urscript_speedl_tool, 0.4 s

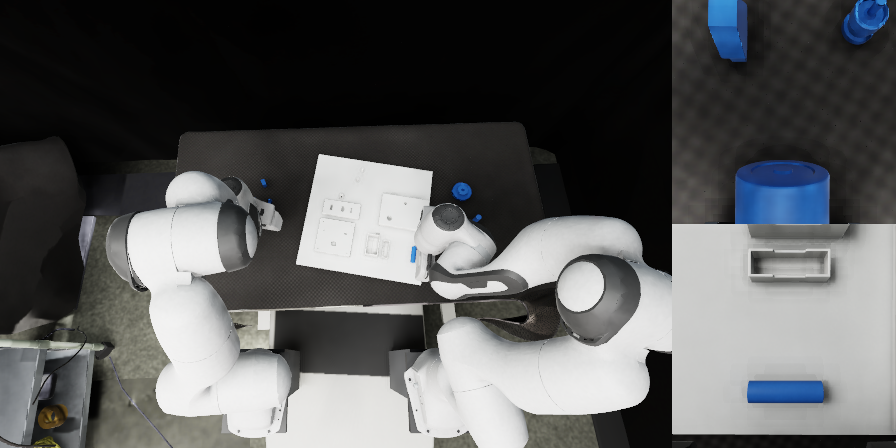R 244 1095 293, -1 100 0, 17 0 99, 70. L -267 1156 392, 0 100 0, 98 0 -18, 33. Camera 1173, 0 95 32, 100 0 0

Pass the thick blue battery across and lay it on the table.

speedl(in_tool([0.000, 0.000, 0.000, 0.00, 0.00, 0.00]), a=5) # right
rq_move(22) # right
speedl(in_tool([0.000, 0.000, -0.009, 0.00, 0.00, 0.00]), a=5) # left
rq_move(101) # left
